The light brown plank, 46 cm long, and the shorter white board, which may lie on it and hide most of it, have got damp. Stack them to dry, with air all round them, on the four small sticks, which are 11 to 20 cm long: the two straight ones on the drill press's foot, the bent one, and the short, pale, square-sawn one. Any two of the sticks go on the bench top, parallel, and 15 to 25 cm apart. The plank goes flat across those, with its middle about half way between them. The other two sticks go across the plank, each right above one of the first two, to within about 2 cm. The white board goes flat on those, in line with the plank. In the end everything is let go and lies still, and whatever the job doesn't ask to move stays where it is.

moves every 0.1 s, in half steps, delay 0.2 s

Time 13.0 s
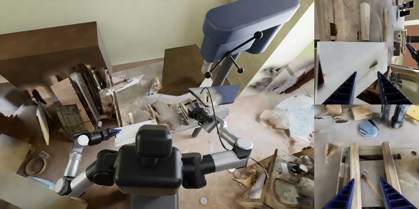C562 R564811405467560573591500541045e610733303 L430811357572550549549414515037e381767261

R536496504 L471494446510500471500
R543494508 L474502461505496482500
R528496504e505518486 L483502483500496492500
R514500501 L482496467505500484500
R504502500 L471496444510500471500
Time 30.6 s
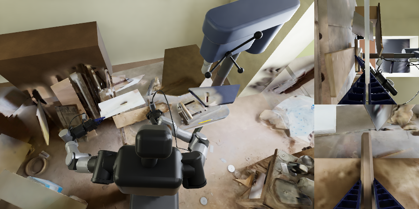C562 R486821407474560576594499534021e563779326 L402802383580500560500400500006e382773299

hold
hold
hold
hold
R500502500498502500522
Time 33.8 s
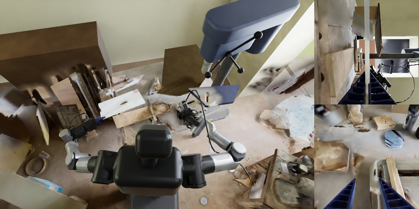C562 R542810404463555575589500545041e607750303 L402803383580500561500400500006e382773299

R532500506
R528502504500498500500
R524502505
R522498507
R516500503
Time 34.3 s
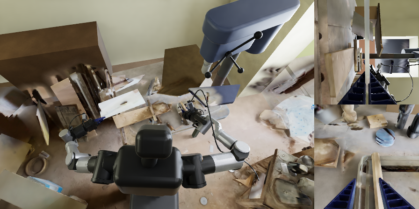C562 R550810405461555574588500547041e609743302 L402803383580500561500400500006e382773299

R516498503
R516500503
R516500505
R512500503502500500500
R506498504
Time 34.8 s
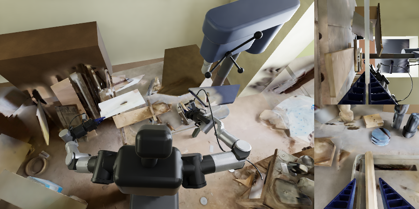C562 R554810406461555574588500547041e610739302 L402803383580500561500400500006e382773299

R504500502
R504500502
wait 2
R500516504
R498532506
R494544506498498500500
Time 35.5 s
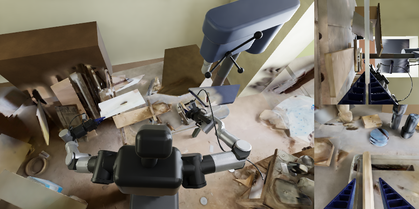C562 R555810406461554575588499547041e610739302 L402803383580500561500400500006e382773299

R496544506
R498524506500500500460
R500508502500500500460
R500500502500500500473
R500498500500500500482
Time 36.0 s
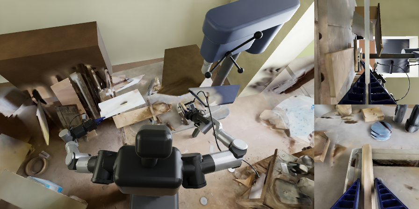C562 R554818408460554574588499548024e608744305 L402803383580500561500400500006e382773299

R500500500500500500482
R500500500500500500482
R490478499
R482454497
R454462497500500504490
R431486492498500506490
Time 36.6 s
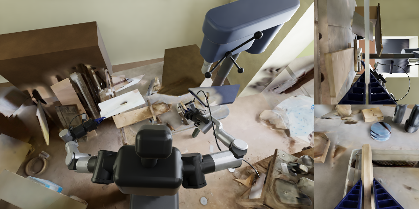C562 R554815408461555574588499547019e608745305 L402803383580500561500400500006e382773299

R421500487496500508490
R423496491498500506490
R425498490498500506490
R423496491498500506490
R425498490498502506490
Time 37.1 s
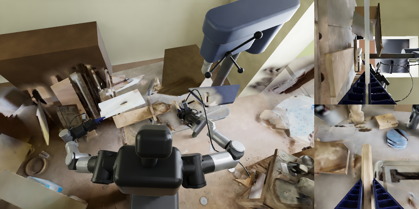C562 R538812406459554573588503547019e605753305 L402803383580500561500400500006e382773299

R423496491498502506490e463556512
R423496491498500506490
R425498490498500506490
R425498492498500506490
R423498491496500506490
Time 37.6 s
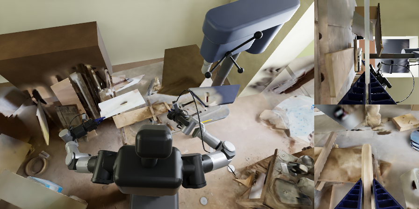C562 R518812404458554573589509545019e595767310 L402803383580500561500400500006e382773299

R423498491
R423496491498500504490
R423498489498502506490
R425498490498502506490e441538514
R425500490
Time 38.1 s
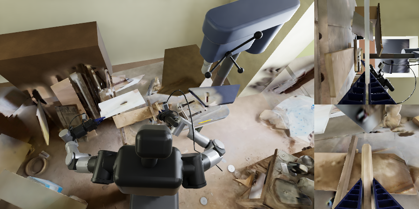C562 R501812402457554572589513544019e584775314 L402803383580500561500400500006e382773299

R427500492498500504490
R425502490496500504490
R427502490496502504490
R427500492
R427502492498500504490
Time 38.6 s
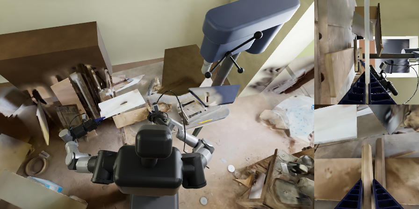C562 R480812399455553572589518542019e568783318 L402803383580500561500400500006e382773299

R427502492
R429502490498502504490
R427502490
R427504490496500504490
R431502492
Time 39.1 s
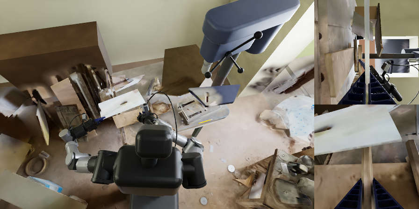C562 R463812397454552572589521541019e554786321 L402803383580500561500400500006e382773299

R460500496e475484523
R468506496498502502490e486482527
R468510498
R462510494
R470508498
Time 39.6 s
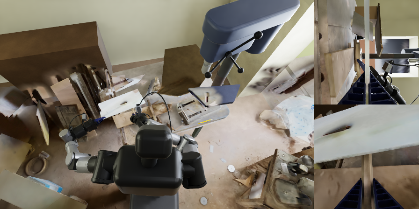C562 R450813396454553571588524540019e544784325 L402803383580500561500400500006e382773299

R480504499e495480524
R490508499e508478528
R496512502
R498516498
R498512500
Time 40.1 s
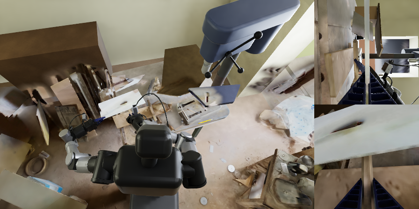C562 R445815395453553571588525540019e541781328 L402803383580500561500400500006e382773299

R496514498e507488514
R498516498e507484518
R500510502
R498506500
hold
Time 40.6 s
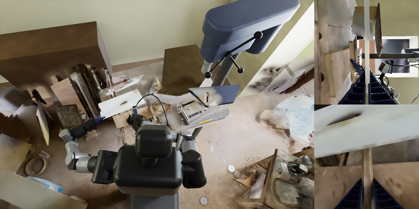C562 R444819395453553571588524540019e541779330 L402803383580500561500400500006e382773299

hold
hold
hold
R500498500500500502522
R500498500500500502522
R500500500500500500518
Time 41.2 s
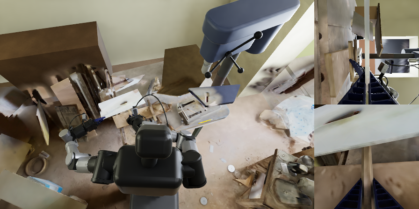C562 R444819395453553571588524540020e541779330 L402803383580500561500400500006e382773299

hold
hold
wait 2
R504474498
R506446496
R530446496
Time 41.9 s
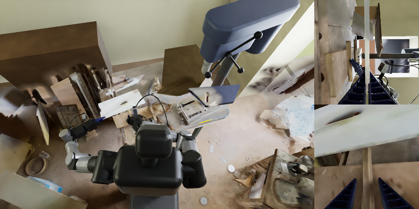C562 R445819395453553571588525540039e542779330 L402803383580500561500400500006e382773299

R556468495
R570486494e570490504
R566488490e570490498
R568494492
R572498492
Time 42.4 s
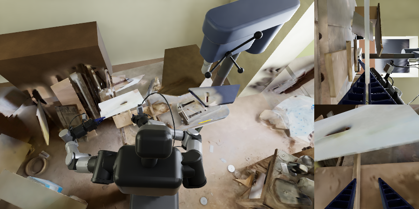C562 R456810394453553571588525540039e553777332 L402803383580500561500400500006e382773299

R542498494
R542496494
R556496493
R576498496
R542498494
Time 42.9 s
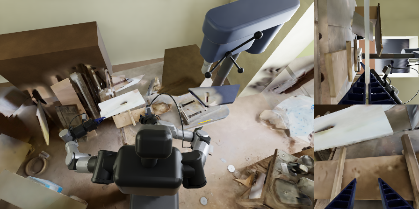C562 R473810393454553571589524540039e569775328 L402803383580500561500400500006e382773299

R542498494e539498474
R556496493e552492465
R576498496
R544496495
R542498496 L503504488
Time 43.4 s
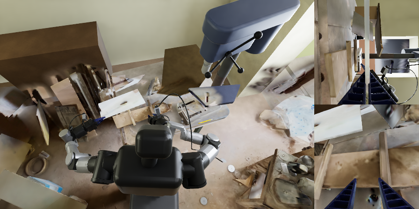C562 R488809391453553571588525540039e583771321 L402803383580500561500400500006e381773298

R556496493 L508510473500502500495
R576500494 L510514467
R542498494 L509508479
R544498495 L514512471502504500495
R556496495 L523518457502506500495e498502470
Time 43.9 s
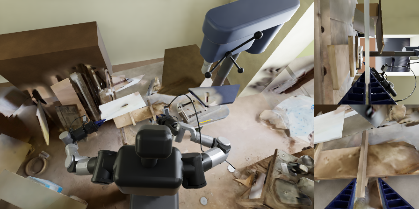C562 R501809390454553571588524540039e594765314 L404805378580501560500400500006e381774294

R576500496 L529524444500508500495
R544498495 L518518463498506500495
R544498495 L531514476
R558496493 L551516477500504500495
R574500494e533452456 L560518470500506500495
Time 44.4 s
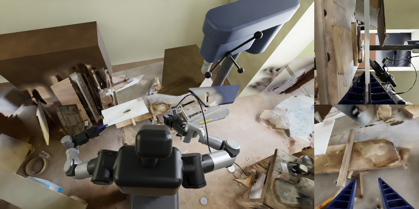C562 R514809389453553571588525540039e603756307 L408808369582500557501400500006e381775288

R558500497e524464465 L566512490
R548502499 L572510506
R536500498 L569502510
R522502499 L565502512
R506500500 L559502515
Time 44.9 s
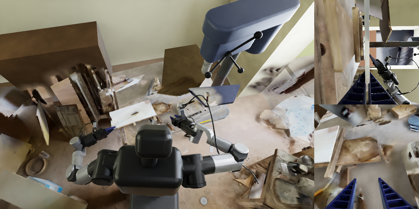C562 R528808388453552571588525540039e609747300 L425812367584501555501400499006e385778280

L553500513
L539500510
L531506508
L524512507
L520512505
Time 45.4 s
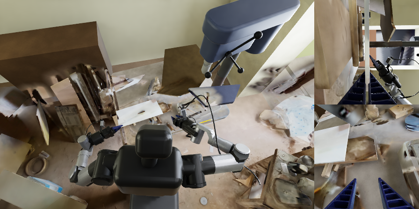C562 R529808388453552571588525540039e610745299 L436813371584501555501400500006e388781279

L514510505
L508510504e515512509
L506512502e515512509
L502510502
L502508502
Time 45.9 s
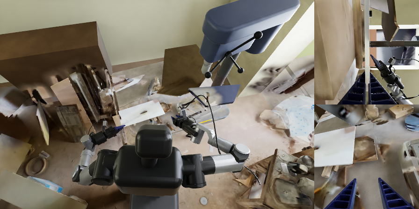C562 R529808388453553571588525540039e610745299 L439815371584501554501400500006e390783280

L504510500
L504510500
L504508500
L504504500
L504504500
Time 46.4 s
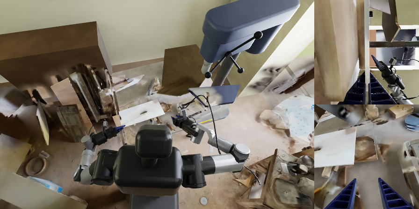C562 R529808388453553571588525540039e610745299 L439817372584500555501400499006e391784281

L504504500
L504504500
L502504500
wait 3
L502502498500502500514
L500502498500502500513
L500500500500500500511
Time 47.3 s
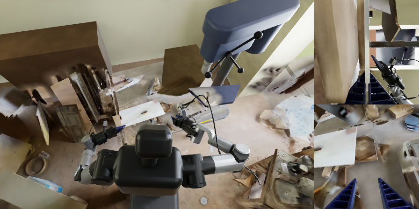C562 R529808388453553571588525540039e610745299 L439817372584500554501400499007e391784281

hold
hold
hold
hold
L475500489
